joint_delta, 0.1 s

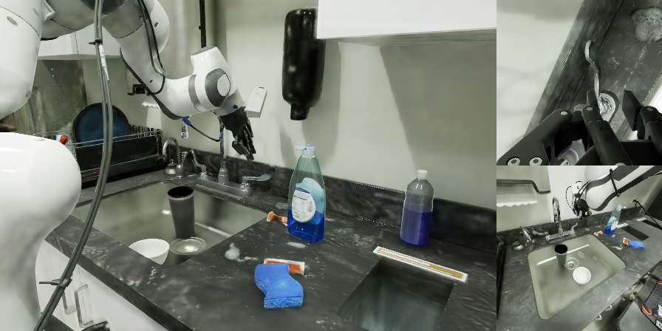R joints 35 31 -27 -99 0 153 -93, 761 127 154, 46 -12 -88, -85 -34 -40, 32. Camera -109 -453 407, 80 54 -27, 56 -83 0

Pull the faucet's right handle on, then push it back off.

R500494500491499497499500
